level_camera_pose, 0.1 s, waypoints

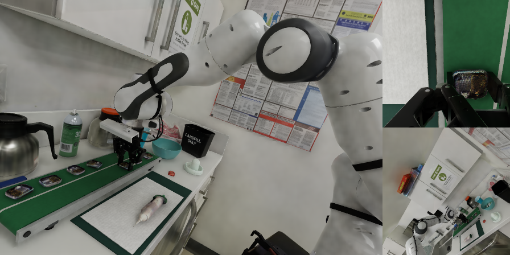R -151 373 661, 2 100 1, -92 1 39, 46. Camera 432, 7 23 97, 96 -29 0
R462593415502600501408501539046

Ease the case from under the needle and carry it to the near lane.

R462592415502600501408501539063
